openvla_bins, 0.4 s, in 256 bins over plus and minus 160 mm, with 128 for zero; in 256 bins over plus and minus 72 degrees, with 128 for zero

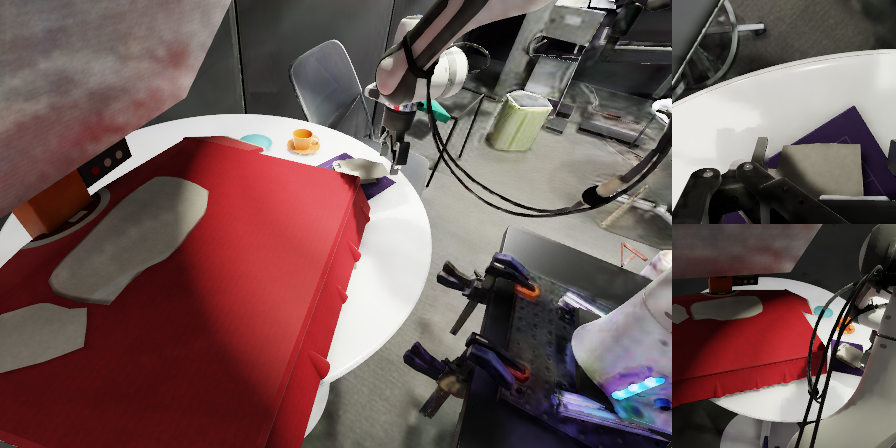R 140 -158 895, -8 73 68, 19 68 -71, 83. Camera 526, 10 -72 -69

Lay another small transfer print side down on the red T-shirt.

128 130 130 128 128 128 251
